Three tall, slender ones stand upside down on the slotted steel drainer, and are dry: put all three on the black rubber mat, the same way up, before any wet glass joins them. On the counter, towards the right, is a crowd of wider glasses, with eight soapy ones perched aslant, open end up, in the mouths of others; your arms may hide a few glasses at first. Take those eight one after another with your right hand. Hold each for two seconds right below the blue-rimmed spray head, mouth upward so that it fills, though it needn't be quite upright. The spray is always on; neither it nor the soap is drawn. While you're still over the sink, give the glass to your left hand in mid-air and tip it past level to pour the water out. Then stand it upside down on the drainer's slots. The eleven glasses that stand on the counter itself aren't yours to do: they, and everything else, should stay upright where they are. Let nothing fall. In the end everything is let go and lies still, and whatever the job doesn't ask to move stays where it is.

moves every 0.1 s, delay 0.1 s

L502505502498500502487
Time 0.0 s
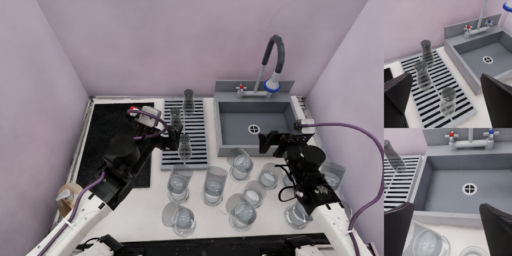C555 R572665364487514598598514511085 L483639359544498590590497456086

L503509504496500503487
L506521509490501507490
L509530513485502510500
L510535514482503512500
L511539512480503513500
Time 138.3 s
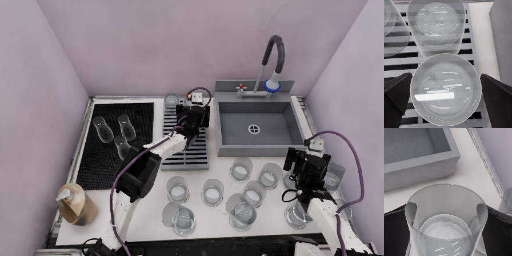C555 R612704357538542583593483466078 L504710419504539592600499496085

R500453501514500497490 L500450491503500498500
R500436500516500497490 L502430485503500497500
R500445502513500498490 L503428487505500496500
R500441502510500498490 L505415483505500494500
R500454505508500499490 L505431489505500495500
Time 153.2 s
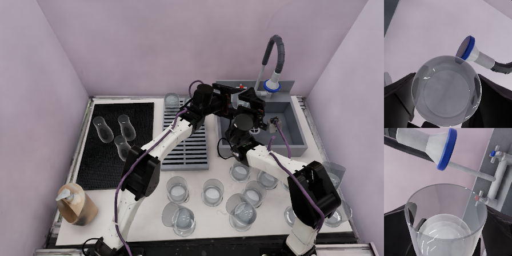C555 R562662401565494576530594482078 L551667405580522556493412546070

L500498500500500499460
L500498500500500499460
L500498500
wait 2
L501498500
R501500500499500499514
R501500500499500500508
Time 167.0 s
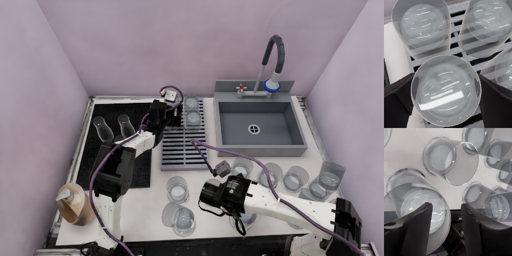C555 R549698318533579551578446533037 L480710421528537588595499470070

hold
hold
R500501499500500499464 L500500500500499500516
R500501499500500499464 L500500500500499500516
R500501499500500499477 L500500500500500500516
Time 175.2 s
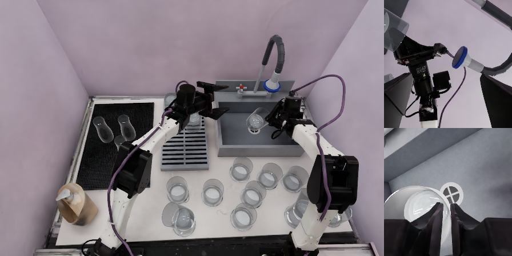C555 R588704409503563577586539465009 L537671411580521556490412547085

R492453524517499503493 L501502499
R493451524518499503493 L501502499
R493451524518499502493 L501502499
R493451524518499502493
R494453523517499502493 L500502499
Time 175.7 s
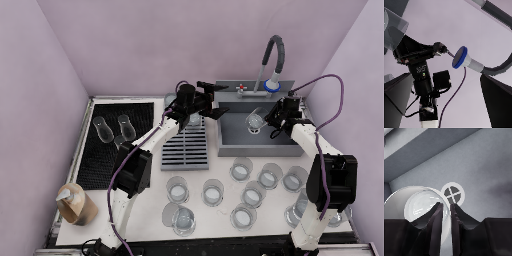C555 R587704410503563578585539465009 L537671411580521556490412547085

R495460520515499502493
R497469515513499501493 L500502499
R498478510510499501493 L501502499
R498484506507499500493 L500502499
R498488503505499500493
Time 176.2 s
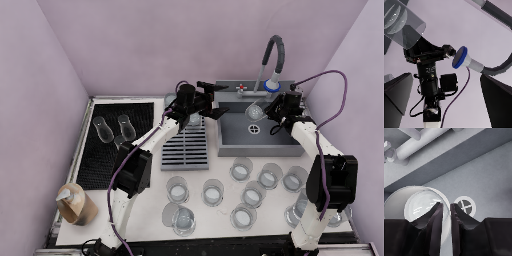C555 R586696415502554584584544469009 L537671411580521556490412547085

R499492500
R499494498
R500496497
R500500497
R500504497
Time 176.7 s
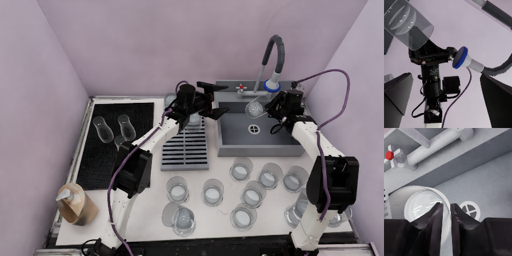C555 R586692417502550587585546472009 L537672411580521556490412547085

R500508498
R500509498
R500509498
R500508498
R500507498
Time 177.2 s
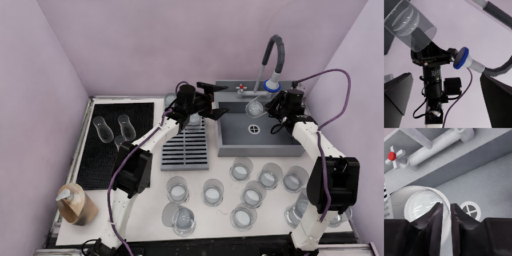C555 R586692416502550587585546472009 L537672410580521556490412547085

R500506499
R501504499
R501504500
R501503500
R501503500
R501503500
R501503500
R501503500
R501503500
R501503500
R501503500
R501503500
R501503500
R501502500
R501502500
R500502500
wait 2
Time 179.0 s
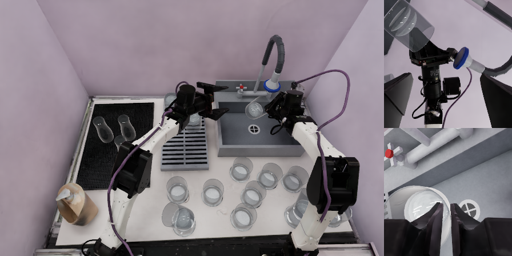C555 R586693416501551586585545472009 L537672410580521556490412547085

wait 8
R498499500501500502493
R496498500502500504493
R490495500506499509493
R485492499510499514493
R478486497514498520493
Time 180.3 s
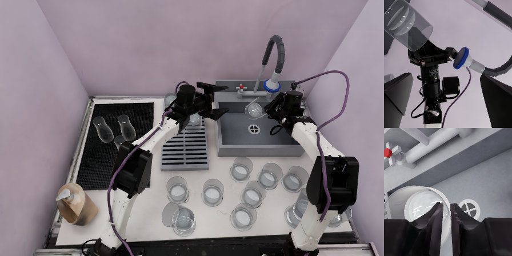C555 R585695416501551586584547471009 L537672410580521556490412547085

R474475496517497524493
R471459496521496526493
R470445494525496527493
R469436491527495528493
R468433487527494528493
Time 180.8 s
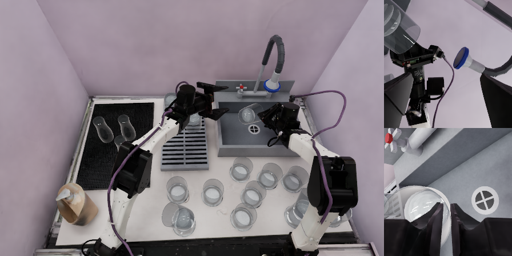C555 R579701412490544589570566475009 L537672410580521556490412547085

R468429484525492528493
R467426481524490528493
R475434485520492521493
R475429482519491520493
R475427479517490520493
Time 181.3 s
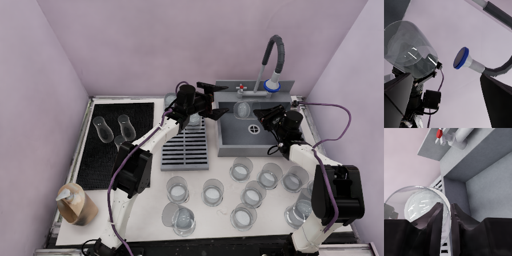C555 R570688407477524594551586491009 L537672410580521556490412547085

R478433478515491519493
R480440479513491516493
R486454484511493512493
R490468488508495508493
R493477490506497506493
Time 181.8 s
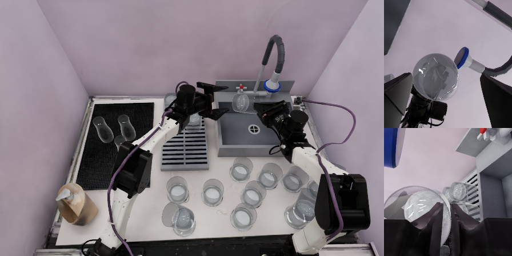C555 R565674404469510594537593502009 L537672410580521556490412547085

R495480491505498505493
R495479491506498504493
R495478492506498504493
R496478493506498503493
R496480495506498502493
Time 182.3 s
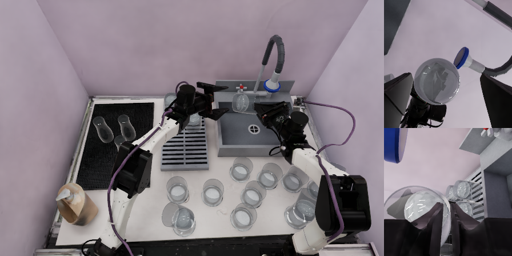C555 R564673402468508594534594504009 L537672410580521556490412547085

R498488497504499501493
R500498500
R500506501
R501508502
R501508502
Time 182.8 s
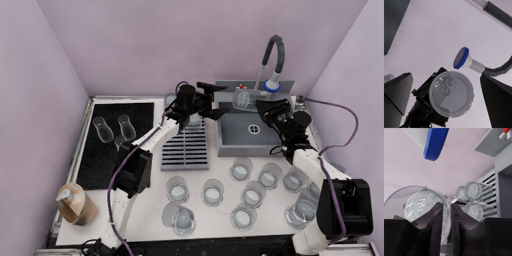C555 R563667401466502594532594510009 L537672410580521556490412547085

R501507502
R501507502
R501506502
R501506502
R501506502
R501506502
R501506502 L506498498501499500500
R501506501 L511495496501499499500
R501505501 L519491492502499498500
R500504501 L524488489503498497500
R500503501 L526485489504498496500
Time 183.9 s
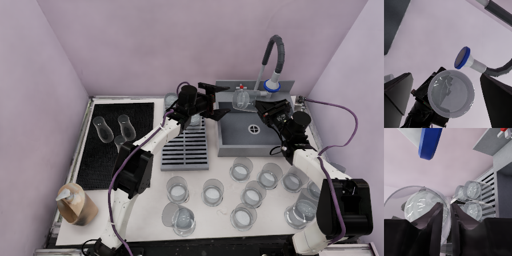C555 R563668401466503594532594509009 L539672409580522556491412547085

L518485494504498495500
L512483498503497496500
L512482497503498496500
L514482496502499497500
L516481494502500497500
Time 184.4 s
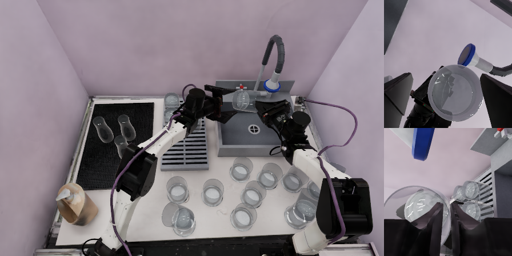C555 R563669402466504594532594508009 L545672407579521558490412546085

L516481493502501498500
L515485494
L510490498499500501500
L508492501498499503500
L506495503498499503500
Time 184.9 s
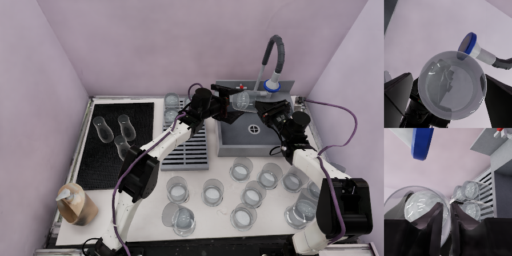C555 R563669402466504594533594508009 L550667403580520556491411545085

L504501505499498503500
L503509505498499503500
L503509505
L503507505
L503507505
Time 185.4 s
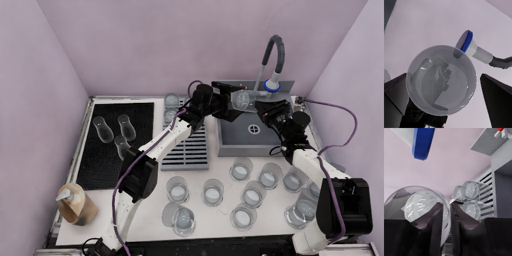C555 R563669402466504594533594508009 L550664403580523556492412546085

L503508505
L503509505
L502509504
L501507503
L501502501
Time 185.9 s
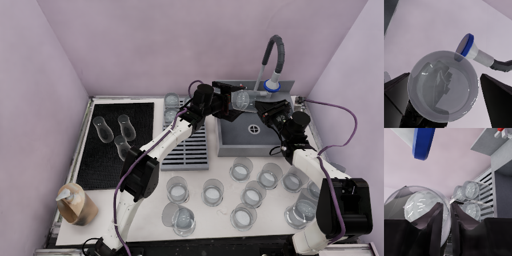C555 R563669402466504594533594508009 L551666404579523556493412547085

hold
L500497500
L500497500
L500498500
L500498499
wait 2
L500499500500500499460
L500499500500500499460
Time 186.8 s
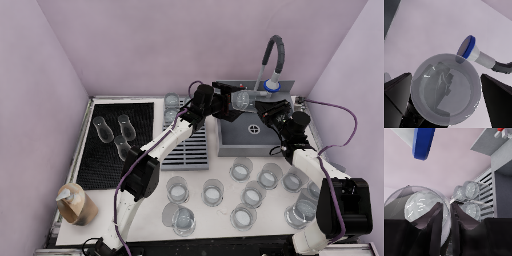C555 R563669402466504594533594508009 L551667404579524557493412547079

L500499499500500499460
L500499500500500499460
L500499500500500499460
L500499500500500499460
hold
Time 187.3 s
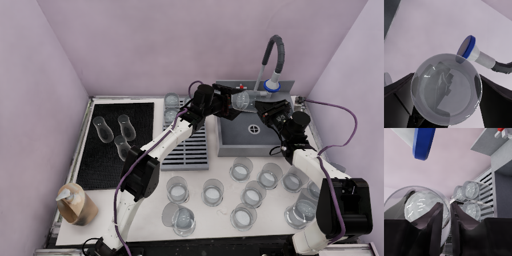C555 R563668402466504594533594508009 L551667404579524556493412547070

hold
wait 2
R500500500500500500540
R500500500500500500540
R500500500499500500540
R501504500498500500510 L500495500
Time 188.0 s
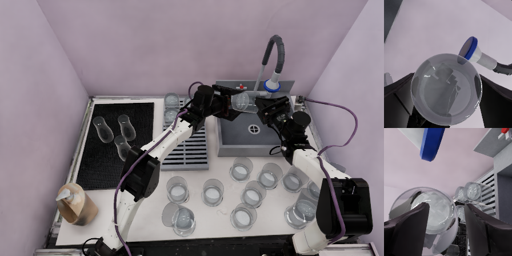C555 R563667402466501594533594511047 L551668404579524556493412547070

R501506500497500500505 L500493499
R501507500497500500500 L500493499
R501507500497500500500 L500493499
R501507500497501500500 L500493499
R501506500497501500500 L500493499
R501505500 L500493500
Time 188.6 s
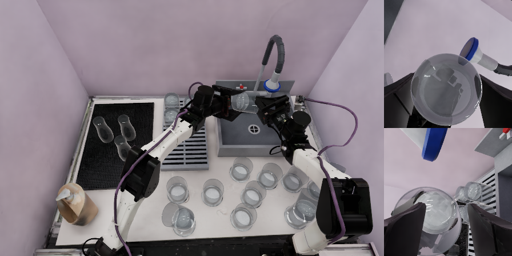C555 R563667402466502594533594510054 L551668404579524556493412548070

R503506499 L500493500
R505506499498501500500 L500494499
R512508493497502500500 L500494500
R518511488495502499500 L500494500
R527511478495502499500 L500494500
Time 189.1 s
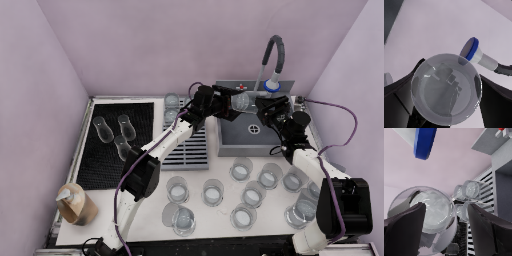C555 R564669401466504594533594508054 L551668404579524556493412548070

R532510470495502498500 L500494500
R534508466496502495500 L500495500503499501490
R532506466497502492500 L500496500505498503490
R531509469497502487500 L501499501510497509490
R531514471496503482500 L501501501514495514490
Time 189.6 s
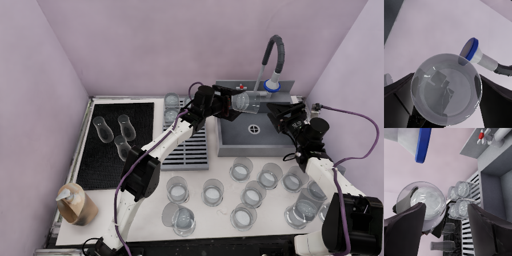C555 R577668392472508596535594503054 L551668404578524557494412547070

R531518472495503479500 L500503501518494518490
R531522472494504477500 L498506502519494522490
R531523470494504477500 L495509502518493524490
R531523468494504477500 L492507503518493525490
R531522466493504477531 L489505503518493526490
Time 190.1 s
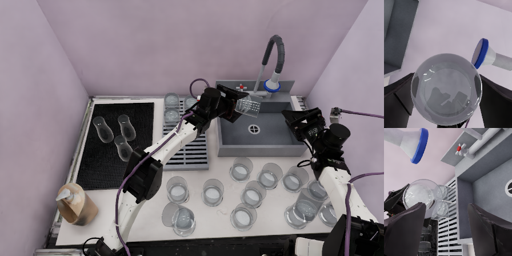C555 R591667383481514597555584498054 L553671404571527565510405529070

R530521465493504477531 L487503503519493527490
R528521464492503477522 L486500502519493527490
R527523463491503477500 L485497501518494528490
R525526461490503477500 L484494500517494528490
R524527460490503478500 L482491499517494528490
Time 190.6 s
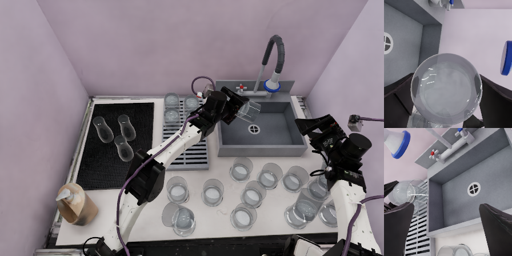C555 R603666371494520598574567491085 L552677405558533574537408512070

R521528459489502478500 L480490499517494528490
R520527458489502479500 L477490498516494529490
R518527458488501479500 L470488496514493529490
R516527458488501480500 L463486494513492529490
R514527458487501481500 L452486490510490530490
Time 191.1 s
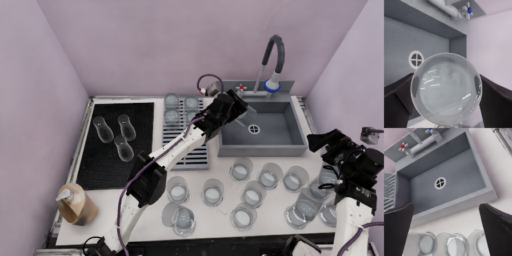C555 R613668356507526596588544481085 L549680404544536582564423500070

R511528458487501482500 L443491487508489531490
R506527470489499487500 L453496489505491524490
R507529472488499488500 L451502488503490525490
R509531473488499488500 L449507488502490526490
R509530478489500491500 L456512488500491523490
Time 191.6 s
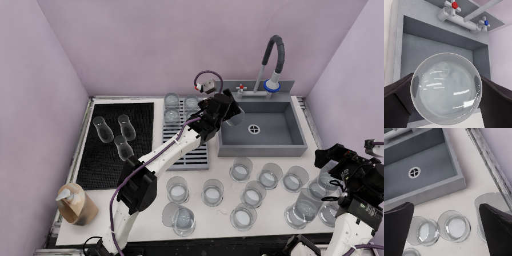C555 R618669343517531593594524475085 L536675401528537589581441499070

R513533478489500489500 L452511484500491525490
R516536480488499488500 L450507482500491525490
R516535484489499491500 L456506483500492522490
R519540487488498491500 L452505482500492524490
R521542491488497491500 L450507483500491525490
